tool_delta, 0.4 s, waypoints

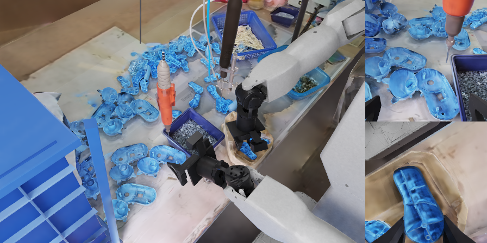R 196 871 597, 6 99 -15, -95 1 -30, 36. L -7 791 509, -69 38 62, 67 1 74, 89. Camera 927, 0 78 63, 100 0 0

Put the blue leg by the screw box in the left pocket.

R501499516502501499490 L498500500500500500499
